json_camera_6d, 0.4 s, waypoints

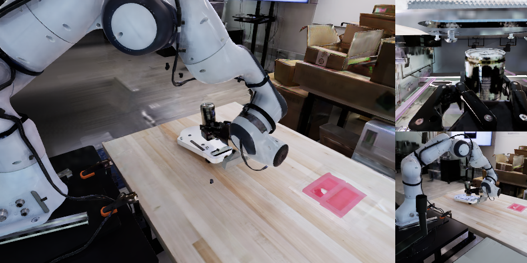R 40 -23 920, -55 -26 79, -83 29 -48, 54. Camera 560, 0 -86 -52
{"arm": {"position": [0.040, -0.023, 0.920], "rotation": [0.108, 0.921, 0.374, -0.827, 0.292, -0.481], "gripper": 0.054}}

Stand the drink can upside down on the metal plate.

{"arm": {"position": [0.039, -0.006, 0.929], "rotation": [0.108, 0.923, 0.370, -0.826, 0.291, -0.482], "gripper": 0.014}}
